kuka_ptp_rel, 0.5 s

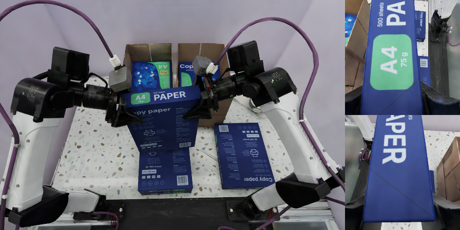R joints 26 89 112 -64 -66 -38, 227 -27 404, -13 95 -27, 99 13 -2, 48. L joints -18 81 115 -80 55 39, 210 99 411, 11 -90 -42, -99 -13 2, 48. Camera -80 -1 851, 54 1 -84, 0 -100 -2

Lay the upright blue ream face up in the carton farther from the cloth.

R: PTP_REL {A1 0.47, A2 1.31, A3 1.58, A4 -3.59, A5 1.05, A6 -1.24}
R: GRIP(6.2)
L: PTP_REL {A1 -0.72, A2 1.13, A3 1.38, A4 -2.42, A5 -1.50, A6 -0.37}
L: GRIP(6.3)
